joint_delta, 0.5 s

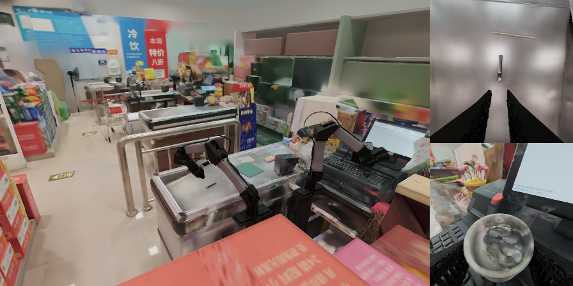R joints -132 87 52 -20 -77 -55, -84 -570 228, 63 -75 -19, -77 -64 2, 77. L joints 23 141 121 -85 33 114, 423 312 74, 1 -58 -81, -100 -4 2, 28. Camera -743 891 836, 80 -47 -37, -50 -87 0

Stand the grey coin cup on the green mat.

R483474483472482492485 L500500500500500500501
